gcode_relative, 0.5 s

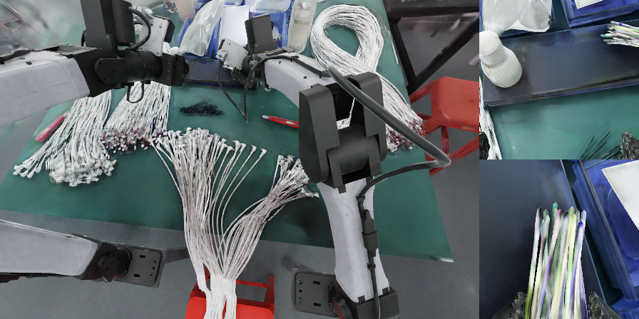R 598 39 55, 61 48 -63, 79 -36 50, 35. L 484 191 160, 76 -13 -64, -23 -97 -7, 73. Camera 86 -56 522, 38 10 -92, 12 -99 -6

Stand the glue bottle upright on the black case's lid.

T1 G91 G1 X-0.3 Y-0.5 Z-0.4 A0.1 B-0.2 C0.0 S0.0
T2 G91 G1 X-0.2 Y0.8 Z1.1 A-0.1 B-0.2 C0.3 S73.7
